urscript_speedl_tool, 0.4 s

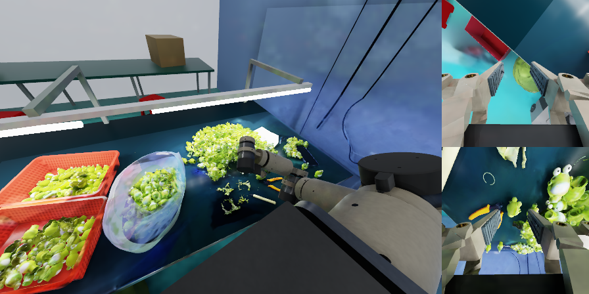R 234 605 479, 39 88 26, -54 -1 84, 43. L -823 510 -215, -26 96 -2, 43 14 89, 42. Base. Head -31 43. Camera 678, 3 67 74, 100 -5 0

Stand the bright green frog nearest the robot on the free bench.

speedl(in_tool([0.001, -0.001, 0.040, 0.00, 0.02, -0.02]), a=5) # right
rq_move(110) # right
speedl(in_tool([0.000, 0.000, 0.000, 0.00, 0.00, 0.00]), a=5) # left
rq_move(110) # left
set_base([0.000, 0.000, 0.002])
set_head([0.00, 0.00])
